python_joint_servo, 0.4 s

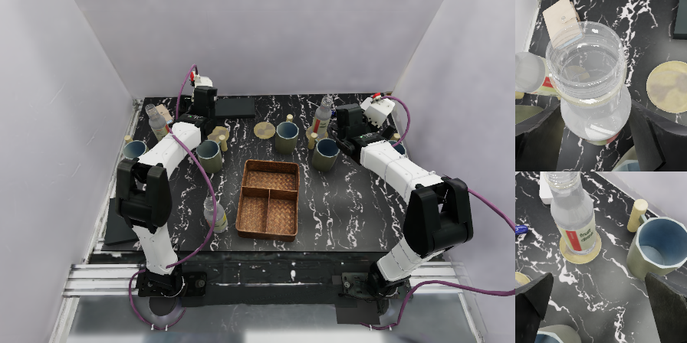R joints 17 97 70 -13 55 34, 444 -307 181, 65 -67 -35, -71 -70 1, 90. L joints -15 109 88 -14 -37 1, 515 279 173, 77 42 -47, 27 -90 -35, 59. Camera -98 44 853, 50 1 -86, 1 -100 -1
right.servo_j([0.293, 1.686, 1.220, -0.229, 0.962, 0.602])
right.gripper.move(0.090)
left.servo_j([-0.264, 1.906, 1.531, -0.240, -0.653, 0.012])
left.gripper.move(0.059)

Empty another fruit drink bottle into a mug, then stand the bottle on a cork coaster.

right.gripper.move(0.091)
left.servo_j([-0.284, 1.951, 1.449, 0.175, -0.474, -0.092])
left.gripper.move(0.018)
